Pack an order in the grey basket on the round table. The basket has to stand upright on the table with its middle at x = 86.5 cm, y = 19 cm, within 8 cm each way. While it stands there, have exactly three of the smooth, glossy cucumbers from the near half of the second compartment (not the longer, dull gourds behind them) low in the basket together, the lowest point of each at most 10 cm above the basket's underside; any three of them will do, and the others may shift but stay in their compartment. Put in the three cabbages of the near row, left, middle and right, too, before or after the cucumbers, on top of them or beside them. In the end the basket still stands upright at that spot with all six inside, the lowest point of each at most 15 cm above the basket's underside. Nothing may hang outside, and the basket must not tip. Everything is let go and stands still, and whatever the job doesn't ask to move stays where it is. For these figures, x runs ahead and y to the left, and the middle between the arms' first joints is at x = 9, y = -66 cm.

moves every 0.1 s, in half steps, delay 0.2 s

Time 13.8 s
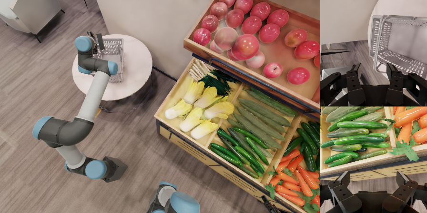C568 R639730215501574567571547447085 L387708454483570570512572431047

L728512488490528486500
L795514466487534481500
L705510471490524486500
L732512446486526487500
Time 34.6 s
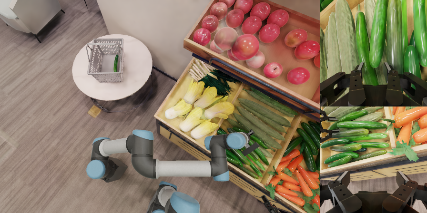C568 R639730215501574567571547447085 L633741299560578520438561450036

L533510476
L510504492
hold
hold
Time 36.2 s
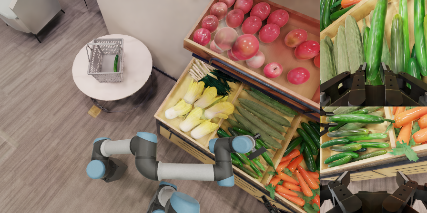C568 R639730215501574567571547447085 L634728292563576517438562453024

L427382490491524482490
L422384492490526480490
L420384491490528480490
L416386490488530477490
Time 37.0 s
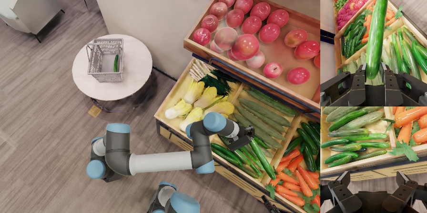C568 R639730215501574567571547447085 L607690288579559484440571464024

L498494502
L498494502
L498494502
hold
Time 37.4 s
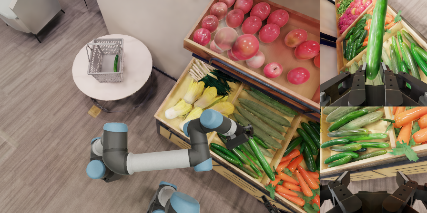C568 R639730215501574567571547447085 L607689288579559484440571464024

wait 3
L490500519498496502490
L469502569495484507490
L430506644489464514490
L385512714484444521490
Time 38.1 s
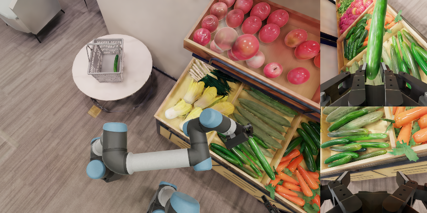C568 R639730215501574567571547447085 L605689292579560486440570461024

L332516766477428526490
L376512682485450517490
L340514694482442519490
L277520723478424522490
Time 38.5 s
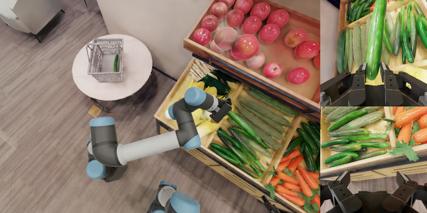C568 R639730215501574567571547447085 L580691333571570507452556433023

L301516693480434519490
L270516675480430519490
L209522675478416520490
L244518649481424517490
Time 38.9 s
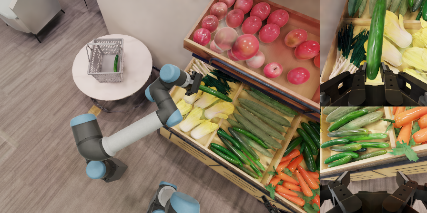C568 R639730215501574567571547447085 L548694364557579523475543413023

L228516614483424515490
L183520593481414517490
L221516578483426515490
L235514538485430514490
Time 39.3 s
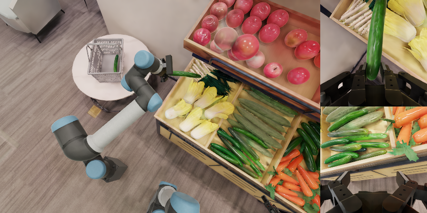C568 R639730215501574567571547447085 L490698391530589536523530407023

L211516511485424515490
L248514508488432512490
L281512483490440510490
L287512464490440510490
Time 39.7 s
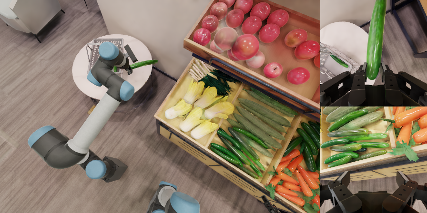C568 R639730215501574567571547447085 L439700396504593535561526425023

L244514446489428514490
L315508447492446511490
L389506465495468505490
L452502483498486502490
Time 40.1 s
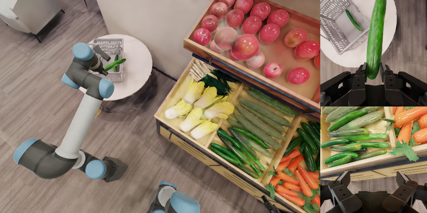C568 R639730215501574567571547447085 L402703388486595528582527450023

L489502496
hold
hold
hold
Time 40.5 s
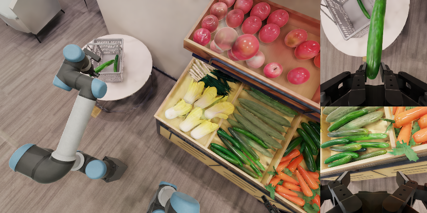C568 R639730215501574567571547447085 L396703386484595526585527455023

L501512516500498500490
L503538560502490500490
L502578620506480499490
L495624676509468498490
L483668712513462496490
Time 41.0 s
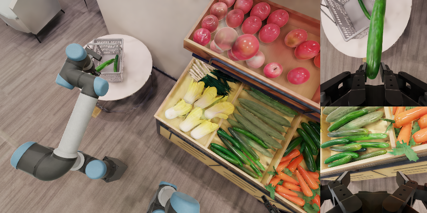C568 R639730215501574567571547447085 L396709395483595527587527460023

L465710728513456496490
L471644645511470498490
L458664637511468498490
L441702642513464498490
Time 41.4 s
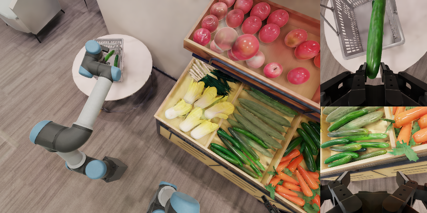C568 R639730215501574567571547447085 L392742432478593529595527484023

L447680622509470498490
L441680597509472498490
L431694587511470498490
L411744593513462498490
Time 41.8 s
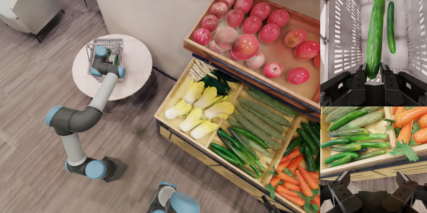C568 R639730215501574567571547447085 L384770452474592530596526502023

L426690559511472498490
L451620532506482499490
L477554514504492499490
L493514505
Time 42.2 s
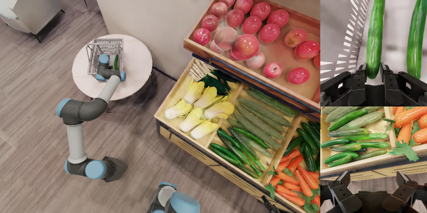C568 R639730215501574567571547447085 L370808464469590531594524523023

hold
hold
hold
hold
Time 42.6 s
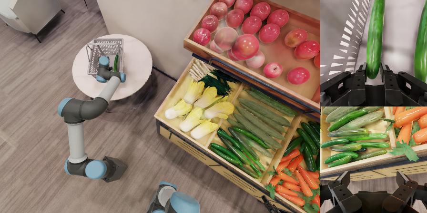C568 R639730215501574567571547447085 L369809465469590531594524524023

R500500500500500500460 L500500502500500500539
R500500500500500500460 L500500500500500500539
R500500500500500500460 L500500500500500500539
R500500500500500500471 L500500500500500500529
R500500500500500500485 L506488499500504502517
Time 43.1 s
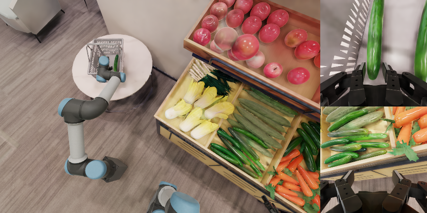C568 R639730215501574567571547447057 L369809465469590531594524524045

L514480501499506504505
L518472499499508506500
L520470500501508504500
L520464500501510504500
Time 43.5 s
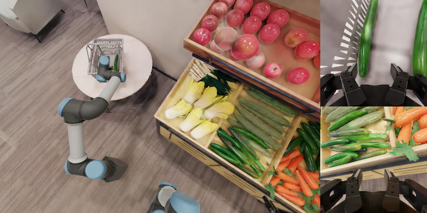C568 R639730215501574567571547447042 L371807465468589532594526521062

L520464500501510504500
L520464500501510506500
L518466499501508504500
L519468495501508504500
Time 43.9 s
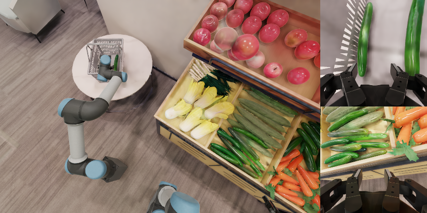C568 R639730215501574567571547447042 L374802465468588534595529516062

L518468493499508504500
L520464492501508506500
L518464491501508506500
L518464491501510504500
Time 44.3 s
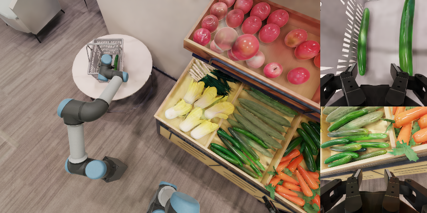C568 R639730215501574567571547447042 L377797464467588535594531511062

L518464491499510504500
L520464492501510504500
L520466492501508504500
L518466489501508504500
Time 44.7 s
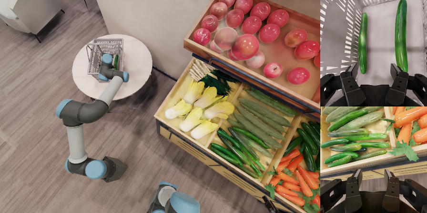C568 R639730215501574567571547447042 L380792463466586537594534506062

L517466487499508504500
L517466485501510506500
L517468487501510506500
L517466487501508506500
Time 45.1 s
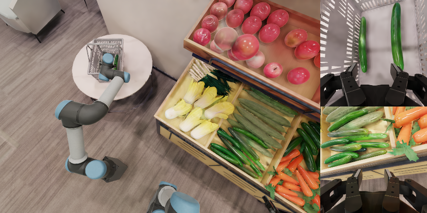C568 R639730215501574567571547447042 L382787461466586539593536501062

L517466487499508504500
L517466487499508504500
L517468487501510504500
L515468485501510504500
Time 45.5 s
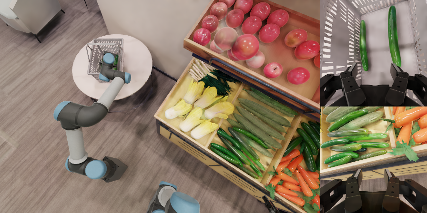C568 R639730215501574567571547447042 L385782459465584541592539497062

L515468485501510504500
L515466485499508504500
L517468485501508506500
L515468483501508506500
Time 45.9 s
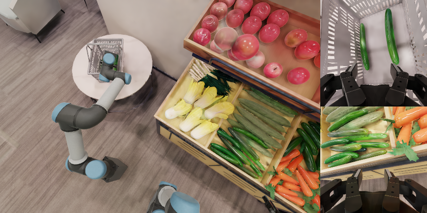C568 R639730215501574567571547447042 L387777457466583543591542492062

L515468483501510506500
L515466485499508504500
L515468485499508504500
L515468485501508504500
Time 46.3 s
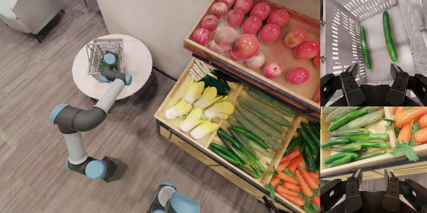C568 R639730215501574567571547447042 L390772454465582545588545487062

L515468483501510504500
L515468483501510504500
L515468483501510504500
L515468485501508506500
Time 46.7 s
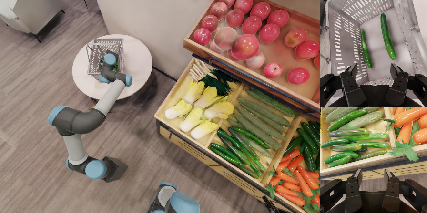C568 R639730215501574567571547447042 L392767452465581547587547482062

L515468485501508506500
L515468483499508506500
L514468482499510504500
L514468482501510504500
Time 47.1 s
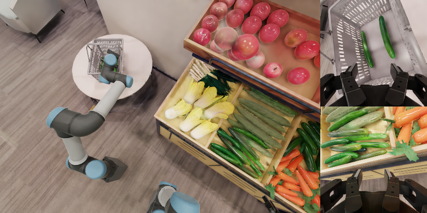C568 R639730215501574567571547447042 L394762449465580549584550478062

L514470482501508504500
L516470481501508504500
L516470481499508504500
L514468480501510504500
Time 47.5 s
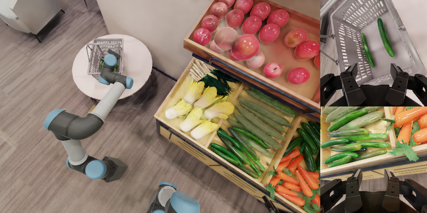C568 R639730215501574567571547447042 L397757447465579550581552474062

L514468482501510506500
L514470482501510506500
L514470482499508504500
L514470480499508504500
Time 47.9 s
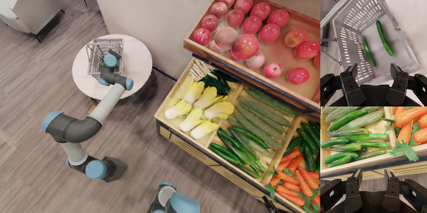C568 R639730215501574567571547447042 L399752444466578553578555469062

L514470480501508504500
L514470480501510506500
L514470480501508504500
L514470480499508504500
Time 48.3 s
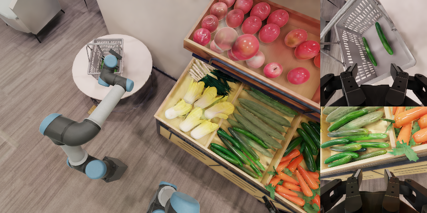C568 R639730215501574567571547447042 L401747441467577554575557466062

L514470480501508504500
L512470480501510506500
L512470480501510506500
L514470480499508504500
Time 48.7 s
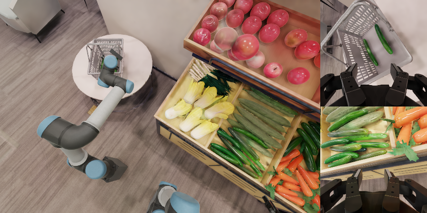C568 R639730215501574567571547447042 L403743438467576556571559462062

L514472480499508504500
L514472480499508504500
L512470480501510506500
L512470480501510506500
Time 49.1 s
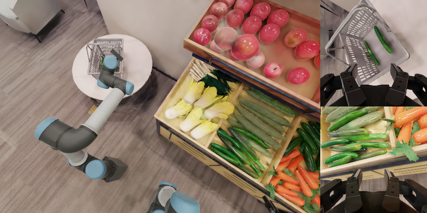C568 R639730215501574567571547447042 L406738435468575557568561458062

L512470480501510504500
L514470480501508504500
L514472480499508504500
L509482485499506504500
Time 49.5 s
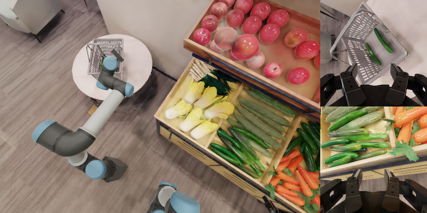C568 R639730215501574567571547447042 L408733432469574560563563455062

L507484487500506502500
L508482487502506502500
L511478486501506504500
L509480485501506504500
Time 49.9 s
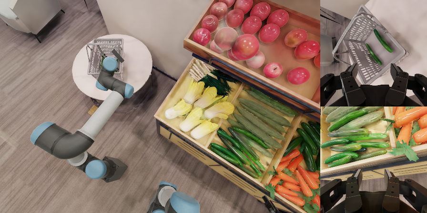C568 R639730215501574567571547447042 L409730430470574561560564452062

L507482485
L507482487500504502500
L506484489500504502500
L506486491
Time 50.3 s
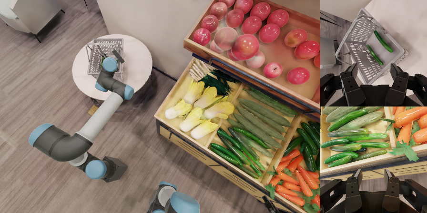C568 R639730215501574567571547447042 L410727428470573561558565451062

L506486491502504502500
L506488491
L506488491500504502500
L504488491
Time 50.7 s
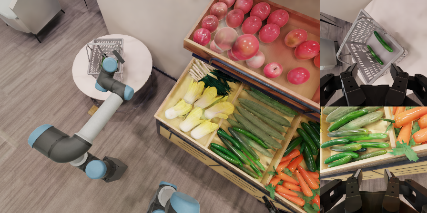C568 R639730215501574567571547447042 L411725427470572562556566450062

L503488493
L503488493502502500500
L505490495
L505490495502504500500
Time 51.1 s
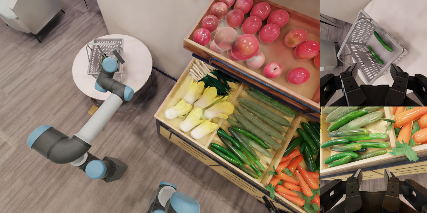C568 R639730215501574567571547447042 L411724426471573562555566449062

L503490494
L503490493
L503492493
L503492494500502502500
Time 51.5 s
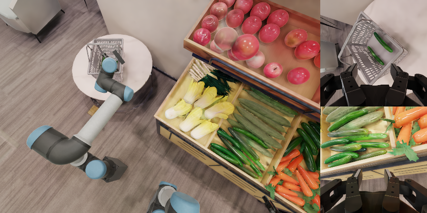C568 R639730215501574567571547447042 L412723425472572563554566448062

L503492494
L503490494
L503490494
L503490494502502500500
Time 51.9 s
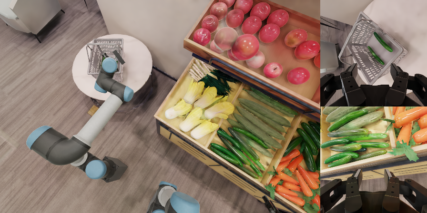C568 R639730215501574567571547447042 L412723425471572563553567447062

L503490494
L503490494
L501494496
L501494496
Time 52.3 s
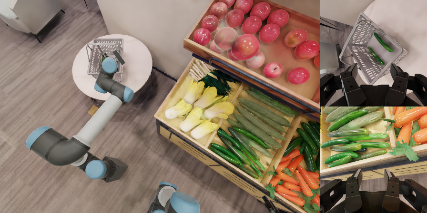C568 R639730215501574567571547447042 L413722424472572563552567447062

L500494498
L500494498
hold
hold
hold
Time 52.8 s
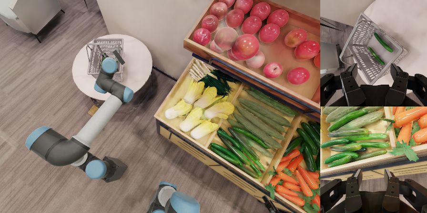C568 R639730215501574567571547447042 L413721424472572564552567448062

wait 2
R503504507498494498500
R508514522490478490500
R518528546480454478500
R528542570469432468500
R536552590465416461500
R541554605461406456500
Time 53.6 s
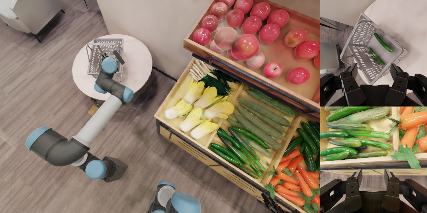C568 R641734222495581558587532462042 L413721424472572564552567448062

R543552618462400454500
R543548626463400457500
R539542627465406461500
R533534618470418466500
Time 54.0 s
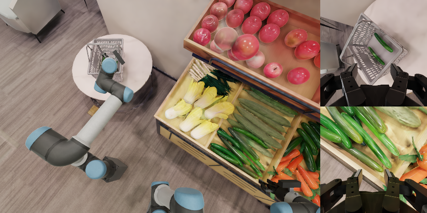C568 R649743243493595532598502517042 L413721424472572564552567448062

R523524596477436473500
R514516564487460483500
R507508530493482493500
R502504509
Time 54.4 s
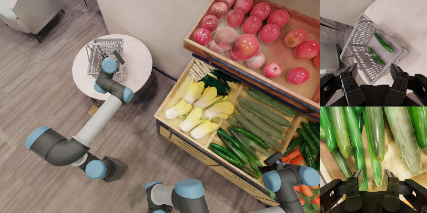C568 R653748261501599514581491558042 L413721424472572564552567448062

hold
hold
hold
hold
